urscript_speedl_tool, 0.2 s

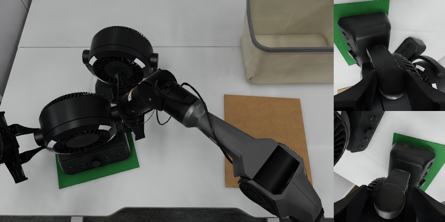R -131 672 339, -48 86 20, 30 37 -88, 65. L -336 673 265, 45 72 52, -33 -41 85, 39. Camera 854, -1 89 45, 100 2 0

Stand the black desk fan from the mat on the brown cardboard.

speedl(in_tool([0.000, 0.000, 0.000, 0.00, 0.00, 0.00]), a=5) # right
rq_move(194) # right
speedl(in_tool([0.000, 0.000, 0.000, 0.00, 0.00, 0.00]), a=5) # left
rq_move(203) # left
